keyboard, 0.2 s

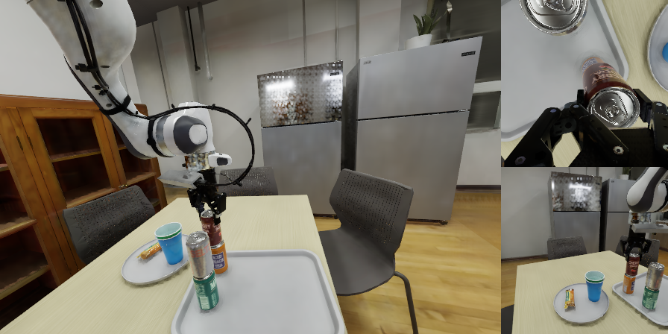R -157 283 525, -2 100 0, -85 -1 53, 59. Camera 482, -2 24 97, 99 10 0

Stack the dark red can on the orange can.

> d1 x40
